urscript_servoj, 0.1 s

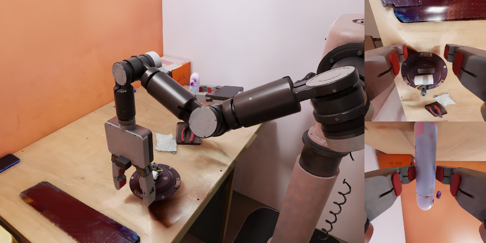R joints -81 104 -146 48 -94 -57 114, 678 -168 103, 98 0 -19, 1 100 3, 45. L joints -148 -77 109 -54 -24 108 -98, 475 536 76, 0 1 -100, 100 -2 0, 106. Camera 9 976 752, 46 -71 -54, -84 -55 1
servoj([-1.4131, 1.8078, -2.5564, 0.8324, -1.6399, -0.9866, 1.9882]) # right
rq_move(147) # right
servoj([-2.5796, -1.3355, 1.9071, -0.9478, -0.4274, 1.8845, -1.7119]) # left
rq_move(1) # left

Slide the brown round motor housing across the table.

servoj([-1.4134, 1.8227, -2.5317, 0.7982, -1.6795, -0.9779, 2.0161]) # right
servoj([-2.5199, -1.3313, 1.9219, -0.9280, -0.4304, 1.8066, -1.7107]) # left
rq_move(0) # left
